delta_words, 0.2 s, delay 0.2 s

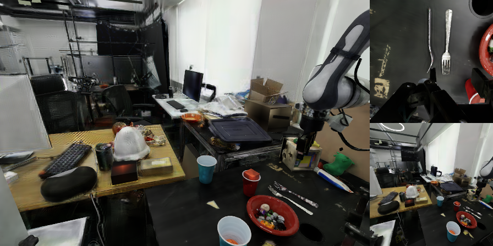R 474 367 626, 0 100 0, -76 0 -65, 52. Camera 592, 0 35 94, 100 -1 0

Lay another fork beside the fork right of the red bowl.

R right 5 up 19 near 4 tipaway 0 open 28
